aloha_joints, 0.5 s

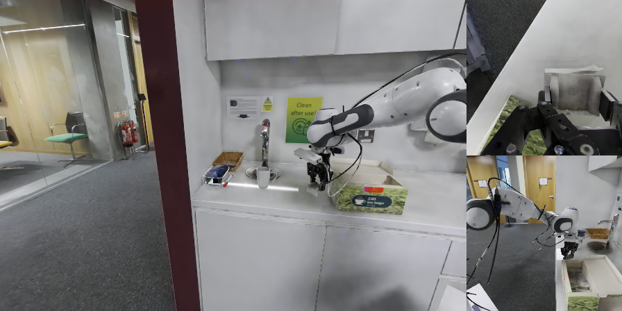R joints -14 23 -5 -96 3 120 85, 631 -216 80, 1 1 -100, 96 -28 1, 55. Camera 143 636 535, 75 -58 -31, -62 -78 -2
[-0.253, 0.406, -0.094, -1.678, 0.057, 2.095, 1.482, 0.62]

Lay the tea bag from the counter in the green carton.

[-0.404, 0.228, -0.077, -1.677, 0.024, 1.909, 0.630, 0.17]
